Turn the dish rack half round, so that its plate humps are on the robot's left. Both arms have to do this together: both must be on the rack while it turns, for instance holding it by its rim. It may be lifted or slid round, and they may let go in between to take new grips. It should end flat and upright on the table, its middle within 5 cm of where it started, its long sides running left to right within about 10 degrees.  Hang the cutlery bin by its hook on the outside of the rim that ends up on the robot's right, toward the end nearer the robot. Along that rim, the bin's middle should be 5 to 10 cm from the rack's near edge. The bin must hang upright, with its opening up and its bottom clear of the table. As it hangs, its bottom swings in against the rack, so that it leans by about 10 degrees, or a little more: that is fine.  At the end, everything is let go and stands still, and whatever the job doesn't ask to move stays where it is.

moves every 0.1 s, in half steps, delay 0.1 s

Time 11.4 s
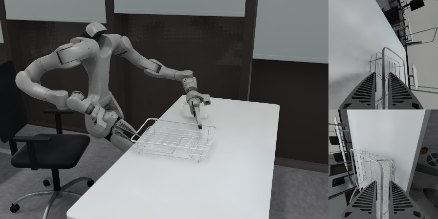C520 R460684653582558505443580517033e321624696 L549684686513548413485414450033e481622816

R513508493498502501468 L508504487499498498468
R502504495498500501470 L507502495500500500470
R499502498500500500490 L504500501500500500489
R499502498500500500492 L504498501500500500491
R499502498500500500492 L503498501500500500491
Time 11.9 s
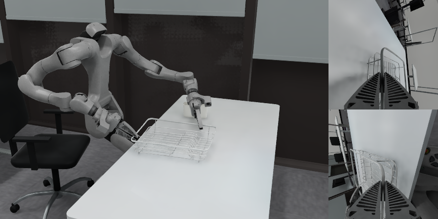C520 R463685653582557504443580517008e324628694 L550685683513548413485414451009e481623815

R499500498500500500492 L503498501500500500491
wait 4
R502488487498498501492 L496486508499496503491
R503474473496494501492 L491474516499494504491
R516472448489484500492 L474472535499488509491
R523476428487476498492 L462478547498482513492
R533490418485474499492 L447496553497480516492
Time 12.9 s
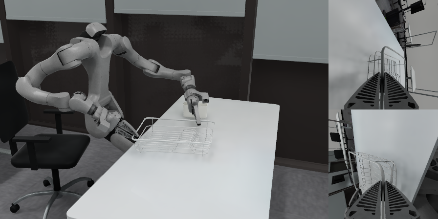C520 R465681645582557508442581510008e325631684 L546679687515547413492413451009e477622820

R539498418482474498492 L442508552497480516491
R544500421482474498492 L436514546500482517491
R549500423484474497492 L434514540500482517491
R559498426484474497492 L430510531497482516491e423502546
R563498427484474497492 L425510527496482518491e419506541
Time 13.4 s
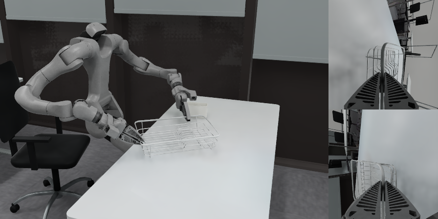C520 R474681628580557520444582487008e336637651 L532678697523547415509412453010e460621835

R568498434483476495492 L422512519496480518492
R571496437483476495493 L420510513494480519492
R576496445482474496493 L417510506494482519492
R581494448481474494493 L415508500494482519492
R587488457482474491492 L417502493494482519492
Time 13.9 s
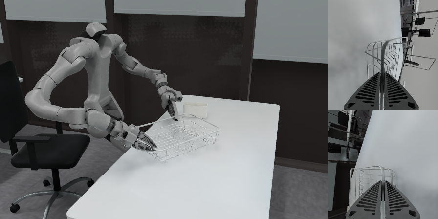C520 R491682614576558530452581465008e358635627 L514680701531548418529413460009e442623842

R589484464484474491493e611460431 L417500487492482520492
R594478471484474491493e614458438 L421496479490482519492
R594472473481472490493 L420494471490482519492
R593474482485474486493 L432500469490482519492
R590478491488478485493 L443508469490482519492
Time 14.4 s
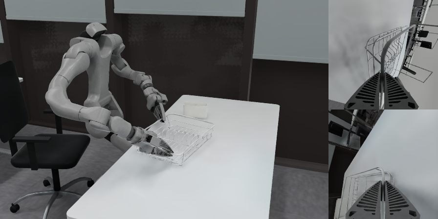C520 R510685608570559540467576444007e385629614 L496681697536549420547417471009e426629842

R568490499492486490493e569482491 L463516479492486513492
R547498500495490493493e542482492 L478516486494492508492
R522500496496494495531 L491508493497496503530
R509500497497498499531 L495502498498498501530e485506493
R502502499498500501523 L498502501500500500524e488504496
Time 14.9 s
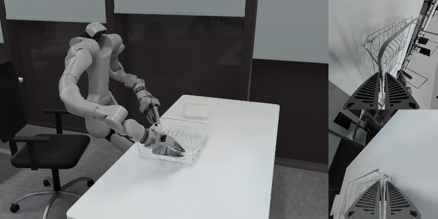C520 R521685608569557544478575438024e399626612 L489684693539548421556420479024e418634838

R499504503 L498502501501500502505
R500502506
R499500504
hold
hold
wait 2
